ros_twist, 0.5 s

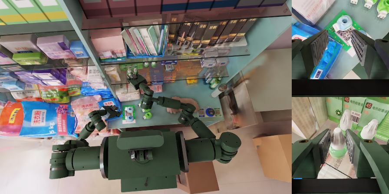R 579 77 337, 68 38 -63, 49 -87 0, 25. L 343 195 191, 28 -29 -91, -71 -70 0, 39. Camera 10 -24 1397, 34 -1 -94, -7 -100 -2

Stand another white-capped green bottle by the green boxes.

right_twist: {linear: {x: 0.001, y: -0.001, z: -0.008}, angular: {x: -0.01, y: 0.00, z: 0.00}}
right_gripper: {position: 0.043}
left_twist: {linear: {x: 0.000, y: 0.000, z: 0.000}, angular: {x: 0.00, y: 0.00, z: 0.00}}
left_gripper: {position: 0.041}
